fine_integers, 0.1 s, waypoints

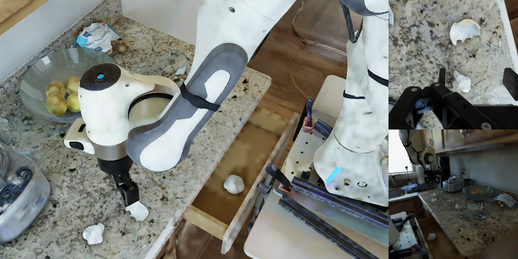R 428 369 145, 1 9 -100, -88 48 3, 72. Camera 83 660 946, 28 -52 -80, -88 -47 0
42766,36941,14486,-15784,26550,1097,7166

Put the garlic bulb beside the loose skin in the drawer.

46135,43891,9754,-16869,26325,472,7134
